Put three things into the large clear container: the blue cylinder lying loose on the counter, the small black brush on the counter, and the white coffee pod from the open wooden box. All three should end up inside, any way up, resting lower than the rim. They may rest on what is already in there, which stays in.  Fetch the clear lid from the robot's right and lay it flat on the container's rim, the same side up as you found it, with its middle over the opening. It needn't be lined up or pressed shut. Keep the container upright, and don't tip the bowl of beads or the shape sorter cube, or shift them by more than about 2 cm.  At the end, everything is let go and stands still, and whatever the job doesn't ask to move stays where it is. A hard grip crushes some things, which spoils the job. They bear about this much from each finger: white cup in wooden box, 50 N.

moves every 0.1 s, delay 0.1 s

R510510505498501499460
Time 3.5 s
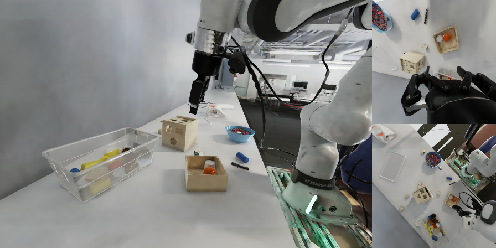C517 R507525374490594532472528408087e633447364

R520520511496503497460
R521521511496503498463
R526524514494504497474
R529525514492505496484
R526519511492504497494
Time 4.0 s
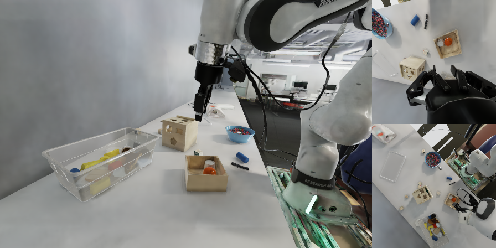C517 R513532378496596529469526409050e634448365

R527521512491504496500
R529523512491505496500
R533527514490506495500
R536530515490507494500
R537530516489507494500
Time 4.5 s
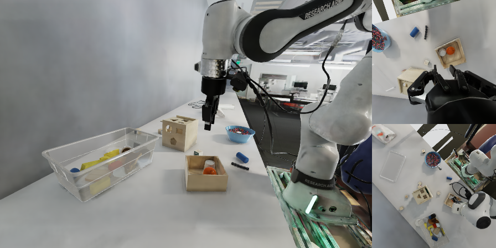C517 R522542383506598519463519409047e635448366

R536530516490507494500
R536529517490507494500
R536529517490507493500
R535530517490508493500
R535530517490508493500
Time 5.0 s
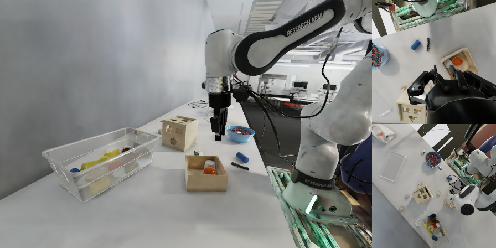C517 R535555390517598506456513411047e635447368

R534531516490508492500
R531530515490507492500
R522523510492505494500
R517519509494503496500
R514516507496502498500
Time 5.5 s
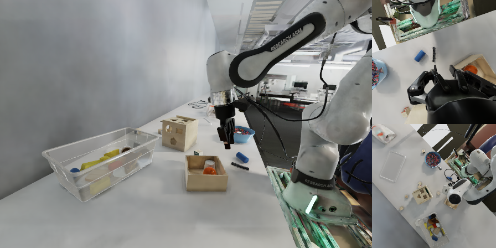C517 R547565396527596495449509415047e633447369

R513514507497501500500
R512513507
R510511506498501501500
R508509506
R507507506
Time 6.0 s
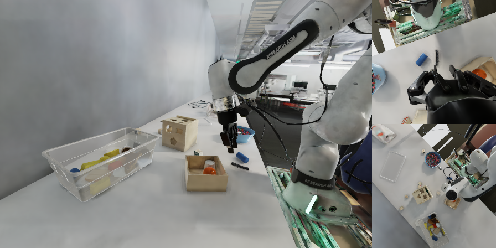C517 R552570398529595491448508415047e631446370

R507507506
R507507506
R507506507499500501500
R505504506
R503502506
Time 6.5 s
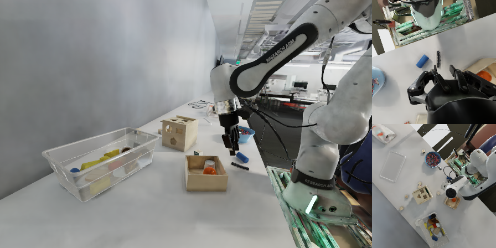C517 R554573399529595490447507416047e631446370

R501501505
R501500504
R501500503
R501500502
hold
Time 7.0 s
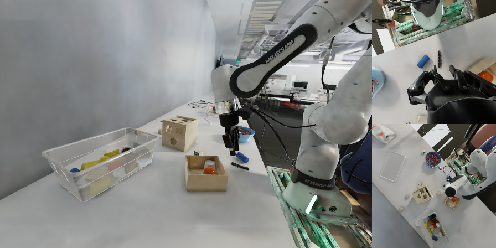C517 R554574399528595490447507416047e631446370

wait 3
R502501500
R503504499
R505506498
R505507497
R506508497
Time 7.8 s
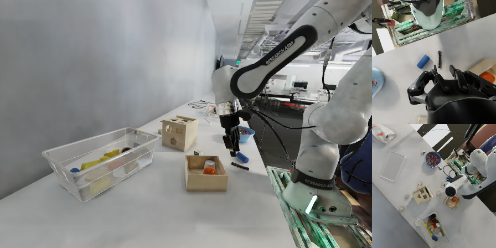C517 R555575399528595490447506416047e631446370

R505507497
R505507497
R504507497
R504508497
R504508496
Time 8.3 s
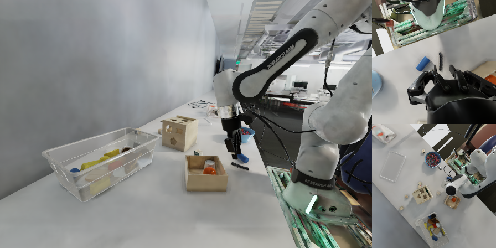C517 R557578399528595490447507416047e631446370

R504509496
R503509496
R502509496
R502509496
R502510496
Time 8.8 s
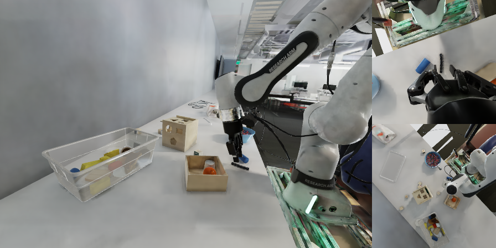C517 R559581398528596490447506416047e631446370

R502511496
R501512496
R501512496
R501512496
R501512496
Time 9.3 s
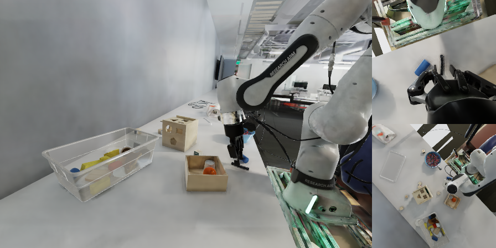C517 R560584398527596490447506416047e630446371

R500509496
R500508496
R499507497
R499507497
R499507496
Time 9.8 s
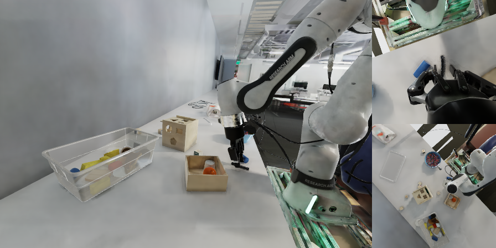C517 R561586398527596490447506416047e629446371

R500508496
R500508496
R500508496
R500508496
R500508496
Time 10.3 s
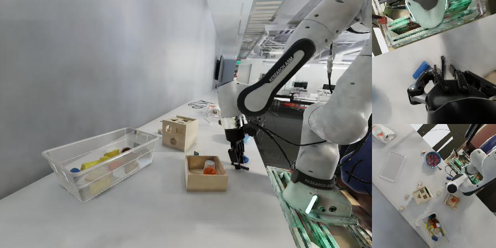C517 R561588398527596490447506416047e628446372

R500508496
R500500500500500500500
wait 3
R500499500500500500460
R500498500500500500460
R501498500500500500460
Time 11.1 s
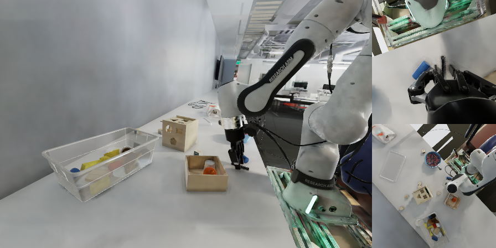C517 R561588398527596490447506415039e627446372

R501499500500500499466
R502499500500500499476
R502499500500500499486
R495483501500500499486
R488468502500500499486
R471455499500500500490
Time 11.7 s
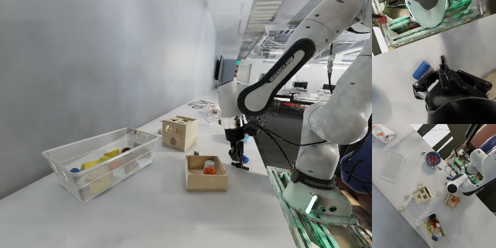C517 R561587398527596490447506415013e628446372

R455447497501500502490
R448452492
R448460487500501502490
R450469483500502502490
R450476482499502502490
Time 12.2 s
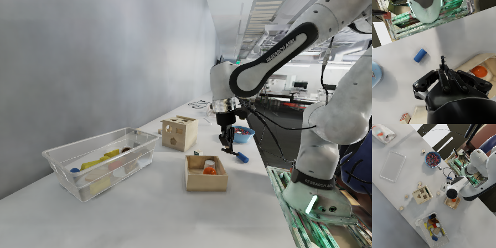C517 R547571399522597493448506415013e630446370

R450480481
R449482481498502500490
R447484480498502500490
R446485480498502501490
R446486479498502501490
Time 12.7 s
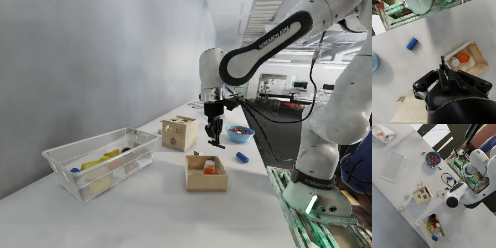C517 R531563396516599495448504414013e625446372

R446486479498502501490
R445487479498502501490
R445487479498502501490
R445488478498502501490
R445489478
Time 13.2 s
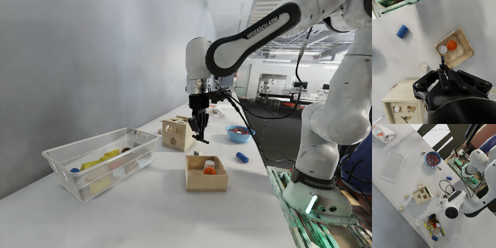C517 R513557392511599496449502414013e616446374

R445490479498502500490
R444491479499502500490
R444492480499502501490
R445492481
R445493482500501500490
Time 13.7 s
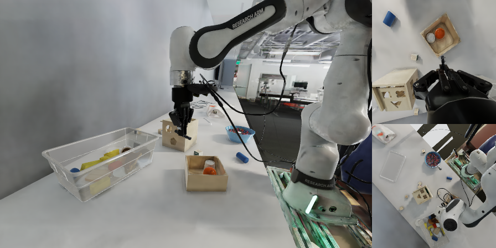C517 R496552388505600496448499414013e605447377

R444494482500501500490
R444495482500501501490
R444496481500501501490
R444498481501502500490
R443499481501502500490
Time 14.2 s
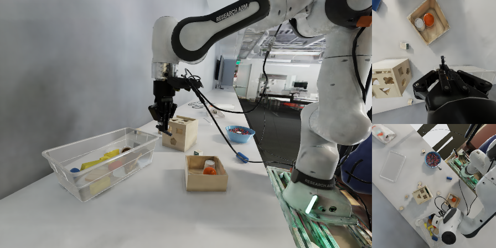C517 R478547384500600497449497414013e594449379

R443501480500502500490
R442503480500501501490
R442505481
R442509481500501501490
R442512480
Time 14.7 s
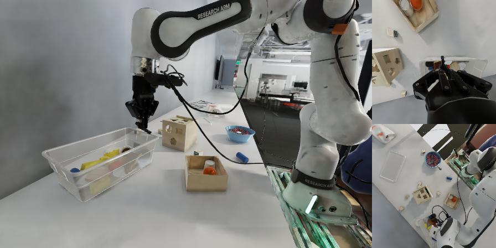C517 R460545380495600499450496414013e582455381

R442515480500502501490
R444523480500502501490
R446529481
R449534482500502501490
R456543484
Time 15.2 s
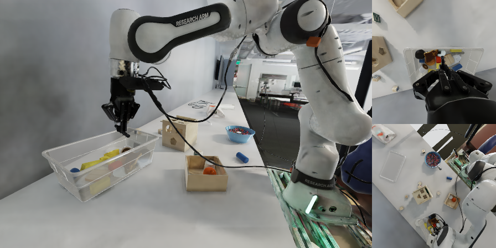C517 R443548376491600500450495413013e569463382

R463549485
R470551487
R477542489
R483537490
R487532491
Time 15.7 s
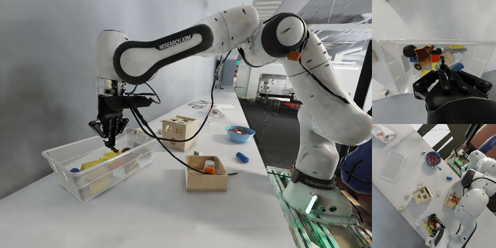C517 R435562374490600499450495414013e559472382

R490530491
R492528491
R493526491
R494524491
R495523492
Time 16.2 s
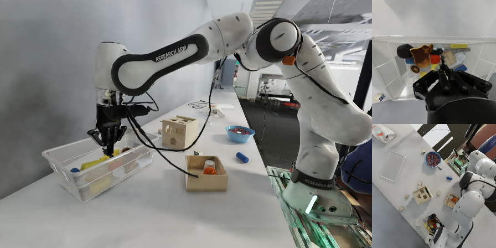C517 R433569374490600499450494414013e556476383

R495522492
R496522492
R496522491
R497519491
R497517491
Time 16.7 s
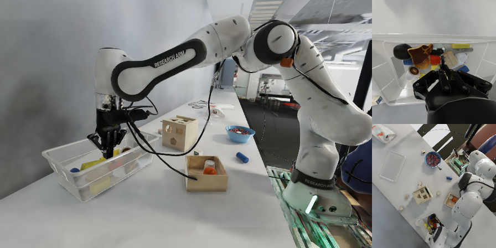C517 R432572374490600499450494414013e555477383

R498514491
R498513492
R498512492
R498512492
R498512492
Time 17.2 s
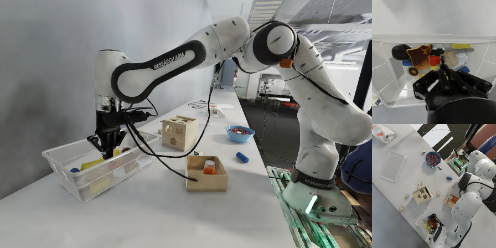C517 R432574374490600499450494414013e555478383

R498509495
R498504498
R498500501
R498497502
R498496502
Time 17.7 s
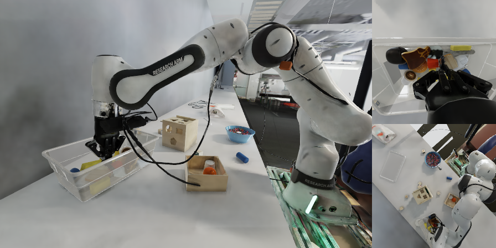C517 R432577372491600500448495414013e554479382

R499498500
hold
hold
hold
hold
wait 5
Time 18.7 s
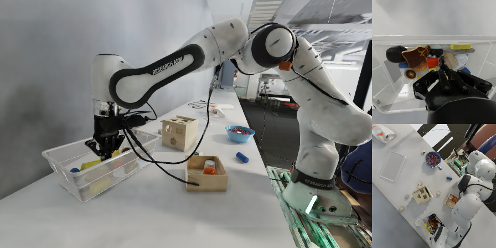C517 R432577372490600500448495415013e554479382

hold
hold
R500499500500499500540
R500499500500499500540
R500500500500499500540
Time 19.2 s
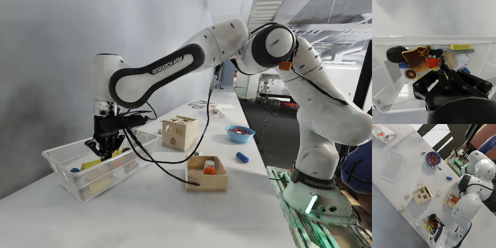C517 R432576372490600500448495415019e554479382

R500500501500499500532
R500500501500499500522
R500500501500500500513
hold
hold
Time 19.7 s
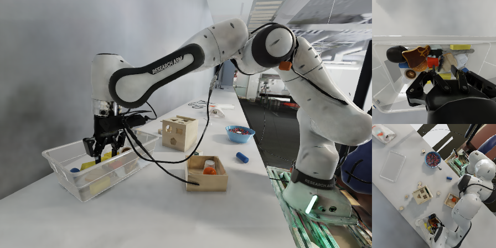C517 R432576372490600500449495414055e554479382

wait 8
R500484500
R500468500
R503453501
R508444502
R527444508
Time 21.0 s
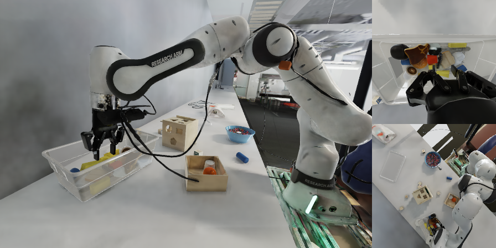C517 R431569372490600500448495415055e555477382

R544447512498502500500
R556462515497504499500
R565476515496505497500
R568486514496506497500
R568494513495507497500
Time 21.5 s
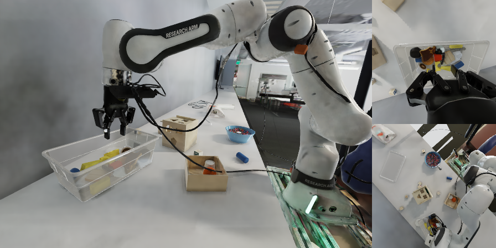C517 R441553377491600499445494417055e565467383

R567498512495508498500
R564499513495508499500
R563500513495508499500
R562501513495509500500
R561502514495509500500
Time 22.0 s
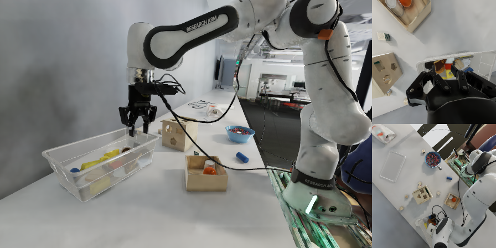C517 R460553383497600495438494422055e578457383

R561503514496509500500
R561504515496509500500
R560504516496509501500
R559504516496510501500
R559505516496510501500
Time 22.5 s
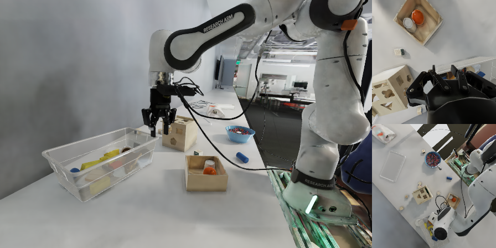C517 R478555388501600490430494429055e591451382

R558505515496510501500
R558506515496510501500
R557507515496510501500
R556507515496510501500
R556507515496510501500
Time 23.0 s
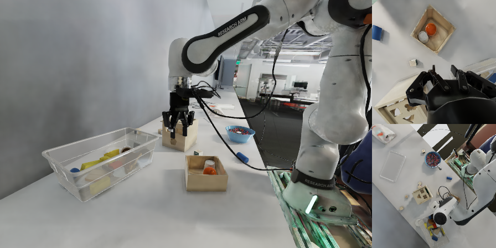C517 R496558394504599486423495436055e602447380

R556507514496510501500
R556507514496510501500
R556507513496510501500
R556507512496510501500
R556506511496510500500
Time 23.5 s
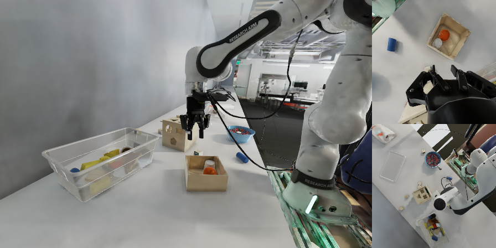C517 R513562401507598482417496444055e612446377

R556506511496510500500
R556506510496510500500
R555506510496510500500
R556506509496510500500
R556506509496510499500
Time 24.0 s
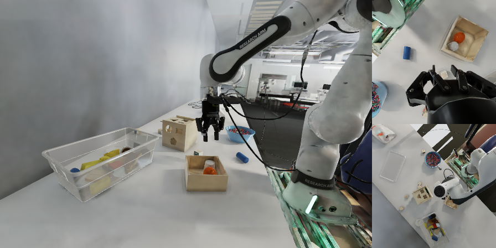C517 R531565407509597478412498453055e621445374

R555507509497510499500
R555507510497509499500
R555508511498508499500
R552507510498507500500
R541505506499506501500
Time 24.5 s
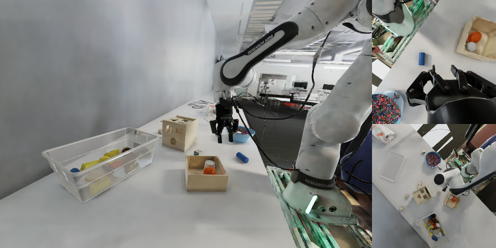C517 R548568412512596473407501462055e627446371

R535504504500504502500
R531503502500503502500
R529503502
R526503501
R523503500
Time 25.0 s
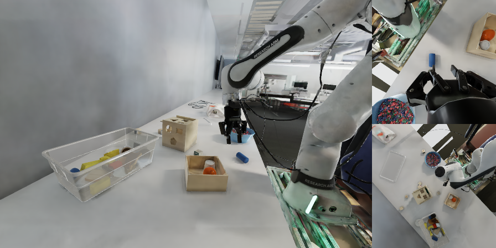C517 R558570416512595472406502466055e632447369

R520502499
R518502499
R517502499
R517502499
R516502498
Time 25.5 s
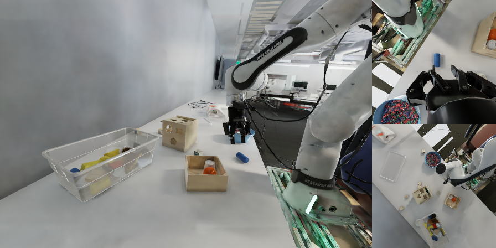C517 R563571417512595472406502466055e634447367

R513501497
R510500496
R508500495
R508500495
R507500495
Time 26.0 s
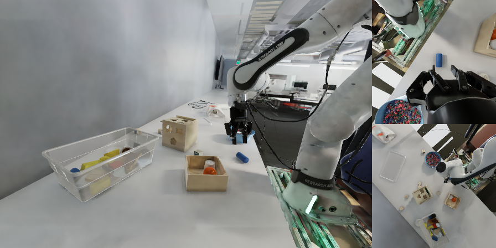C517 R565571418512595472406502466055e635447366

R506500496
R504500497
R502500499
hold
R499501501
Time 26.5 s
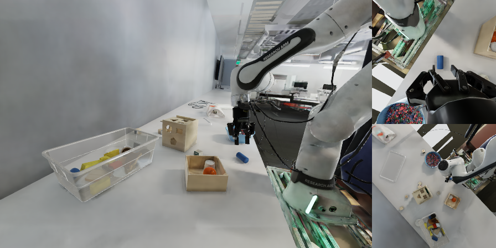C517 R567571416509595472406500467055e638449364

R498501502
R498502502
R498502502
R498502502
R498502502
R498502502
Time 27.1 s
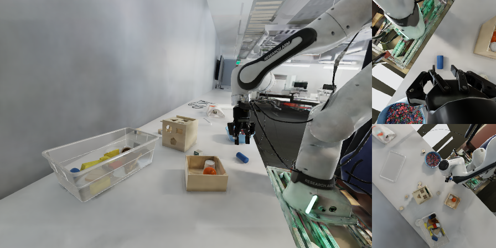C517 R567571416509596472406499467055e639449364

R499501501
hold
hold
hold
R498499501
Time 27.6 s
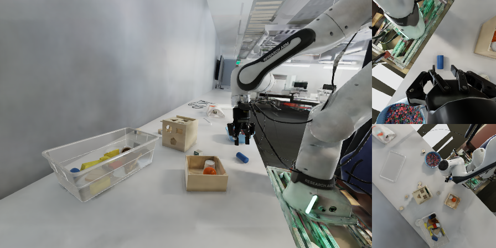C517 R567572416509596472406499467055e638448364

R498498501
R499499501
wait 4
R502512496
R503522493
R504528492500501500500
R504531490
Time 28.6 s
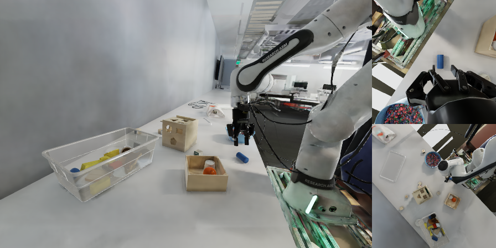C517 R567574417509596472406500467055e637448365

R503528489
R502523489
R501519489
R500515490
R499513490
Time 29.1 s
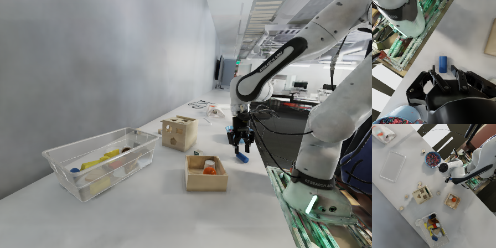C517 R569582415511596473406501467055e633447369

R499512490
R499512490
R499511490
R499509491
R498506492
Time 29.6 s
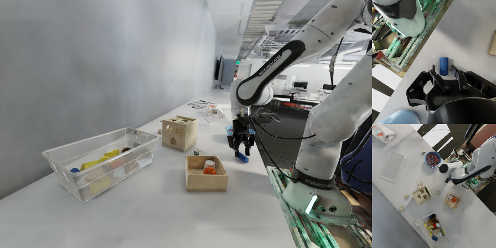C517 R569586414511596473406502467055e631446370

R498504493
R498503493
R498503493
R498503493
R499502494
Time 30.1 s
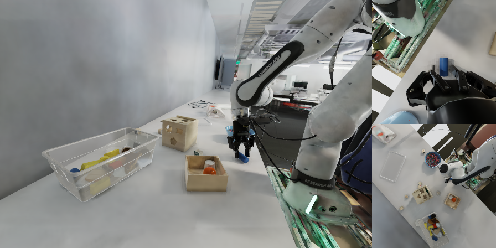C517 R569586414511596472406501467055e630446371

R499501495
R500500497
hold
hold
R500498500
